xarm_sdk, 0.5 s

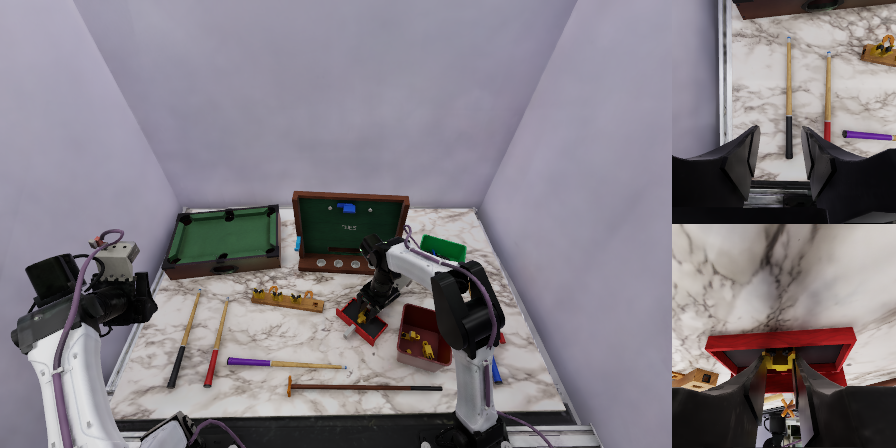R 317 -106 22, -8 9 -99, -75 -66 0, 27. L 240 410 223, 70 2 -71, 3 -100 0, 41. Camera -96 -5 840, 68 -2 -73, -2 -100 1
right.set_servo_cartesian([317.5, -106.4, 21.9, -179.9, 6.9, -48.9])
right.set_gripper_position(260)
left.set_servo_cartesian([240.4, 409.9, 223.4, -179.9, -44.6, 1.6])
left.set_gripper_position(389)

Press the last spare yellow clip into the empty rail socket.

right.set_servo_cartesian([295.6, -111.2, 62.3, -182.4, 7.0, -49.5])
right.set_gripper_position(0)
left.set_gripper_position(396)
